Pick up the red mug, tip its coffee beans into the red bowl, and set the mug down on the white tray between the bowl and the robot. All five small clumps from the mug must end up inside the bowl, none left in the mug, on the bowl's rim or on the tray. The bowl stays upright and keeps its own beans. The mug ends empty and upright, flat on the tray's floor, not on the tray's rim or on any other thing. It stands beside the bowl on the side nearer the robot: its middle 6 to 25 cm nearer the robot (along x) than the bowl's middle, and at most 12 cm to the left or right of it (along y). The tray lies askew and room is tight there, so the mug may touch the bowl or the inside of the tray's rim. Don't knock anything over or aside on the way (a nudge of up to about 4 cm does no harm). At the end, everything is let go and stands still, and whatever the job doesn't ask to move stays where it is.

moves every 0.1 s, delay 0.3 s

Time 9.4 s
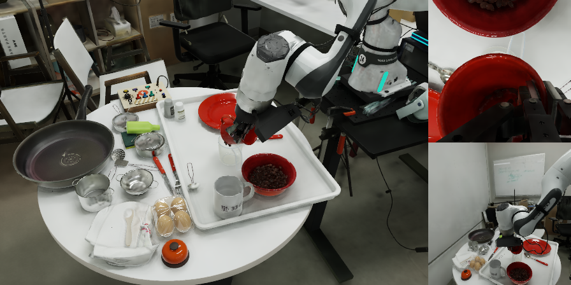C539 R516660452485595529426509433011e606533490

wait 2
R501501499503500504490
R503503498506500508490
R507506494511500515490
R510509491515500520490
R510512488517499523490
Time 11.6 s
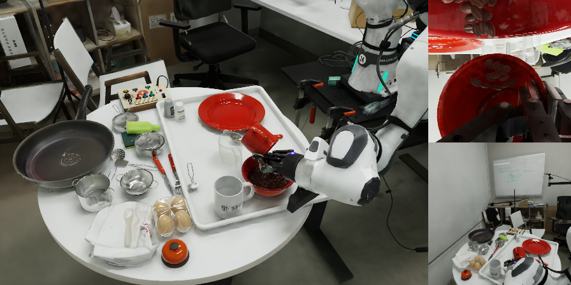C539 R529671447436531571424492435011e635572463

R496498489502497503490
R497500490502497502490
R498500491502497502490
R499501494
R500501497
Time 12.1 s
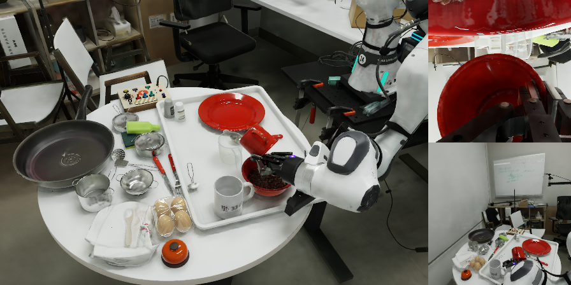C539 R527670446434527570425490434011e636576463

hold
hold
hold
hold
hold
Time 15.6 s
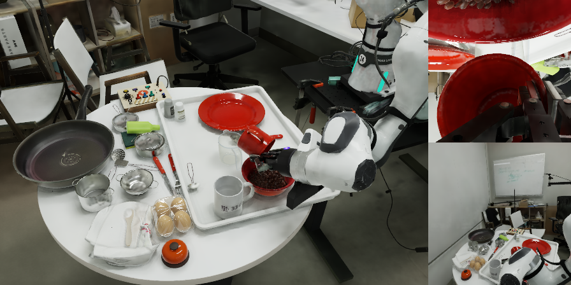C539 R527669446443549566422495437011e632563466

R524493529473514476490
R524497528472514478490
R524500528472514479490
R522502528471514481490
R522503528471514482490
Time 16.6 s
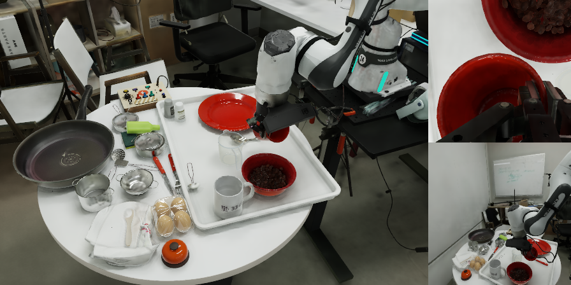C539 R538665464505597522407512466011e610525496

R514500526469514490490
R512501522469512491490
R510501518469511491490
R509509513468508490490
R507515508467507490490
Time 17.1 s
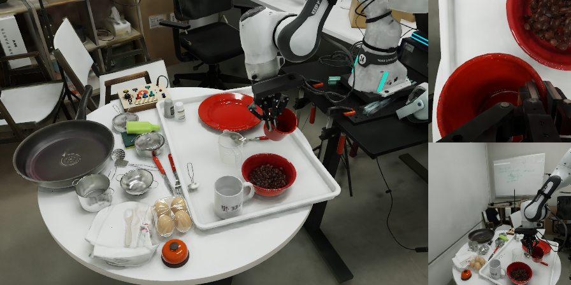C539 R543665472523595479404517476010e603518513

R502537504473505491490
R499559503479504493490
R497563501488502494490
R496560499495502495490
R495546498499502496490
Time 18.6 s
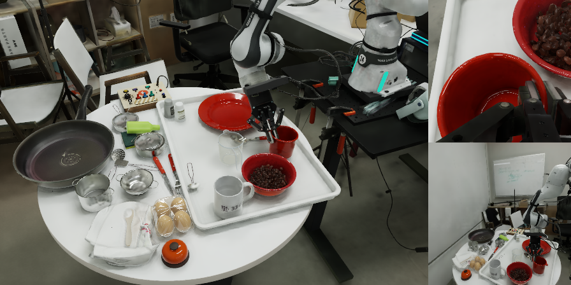C539 R547680474531570436405517474010e583531519

R498501501
hold
hold
hold
hold
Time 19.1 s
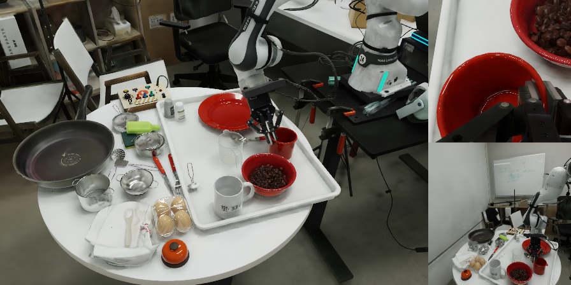C539 R546683476531569435405520475010e581533519

hold
R500501500501500500529
R500501501501500500529
R500501501501500500529
R501500500501500500520
R498490508501500500511
R494480515
R489457526
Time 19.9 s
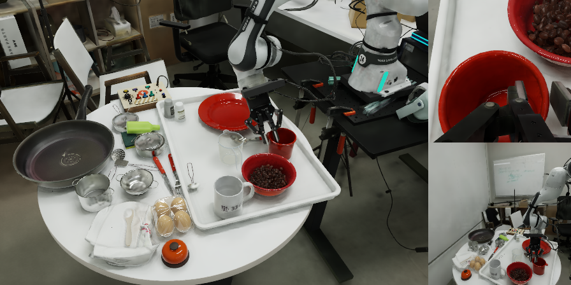C539 R546683476531570435405520476033e581533519

R487435535
R491425532499499499540
R498423527498499499540
R507437518498499499540
R513452512498499498537
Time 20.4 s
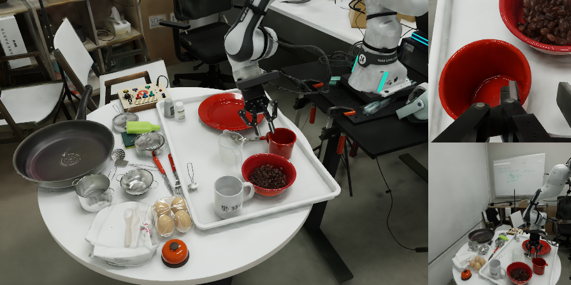C539 R540676482529572437405519477041e583530521

R516470508499498498529
R516483507499498497520
R515490506499498497511
R514492506499498497500
R513492506499498497500
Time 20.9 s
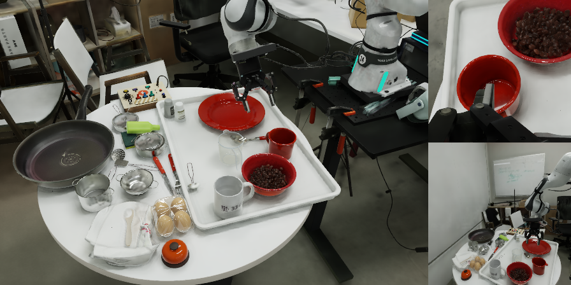C539 R536659487528572436404518478081e592520527

R512491505499498498500
R509491505
R506492503
R503494501
R502497499
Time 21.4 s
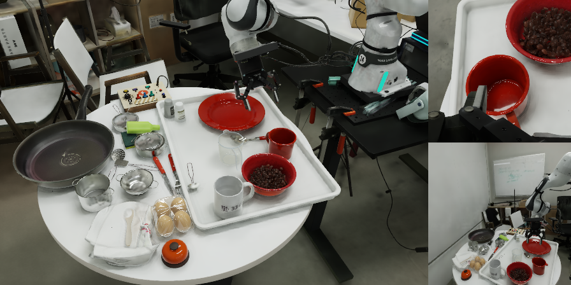C539 R539658488530571436405520477088e593519528

hold
R500502498
R499503499
R498503500
R498503501
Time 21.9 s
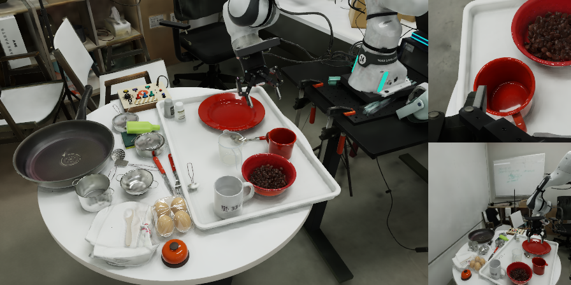C539 R540656489530570436405520476088e595517530

R498503501
R498503501
R498503501
R498503500
R498503500
R498503500
R498502500
R498502500
R498501500
R498501499
R498500499
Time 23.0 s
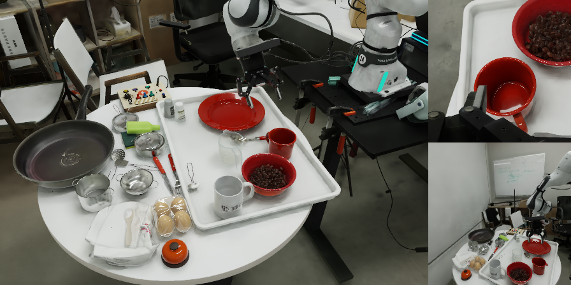C539 R541656489531570436405520476088e595517530

hold
hold
hold
hold
hold
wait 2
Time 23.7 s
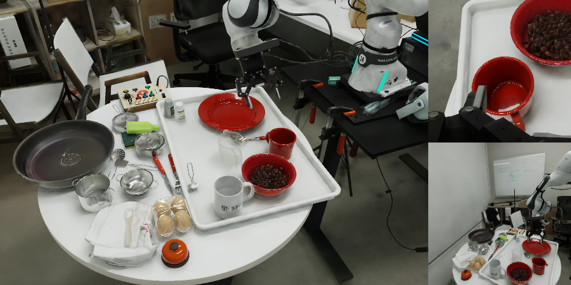C539 R540656489530570436405520476088e594518529

hold
hold
hold
hold
hold
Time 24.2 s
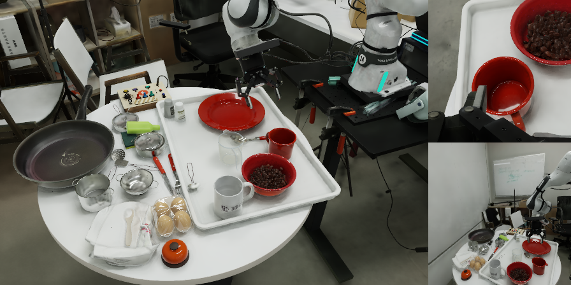C539 R540657489530570436405520476088e594518529

hold
hold
hold
hold
hold
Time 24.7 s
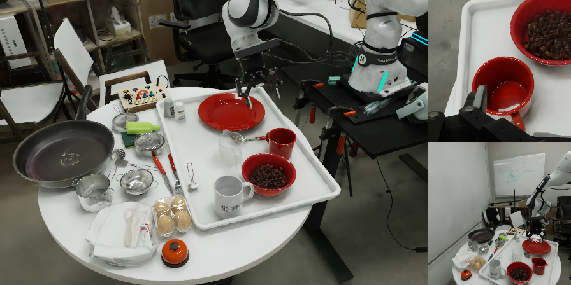C539 R540657489530570436405520476088e594518529

done
